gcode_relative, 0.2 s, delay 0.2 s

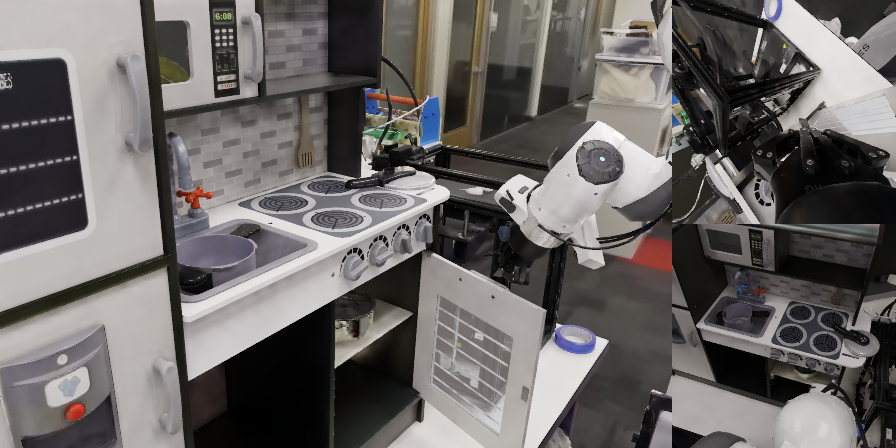R 490 -130 403, 48 -40 -78, -42 68 -60, 0. Camera 156 884 886, 53 -77 -36, -82 -58 1

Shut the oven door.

G91 G1 X1.2 Y21.0 Z-0.5
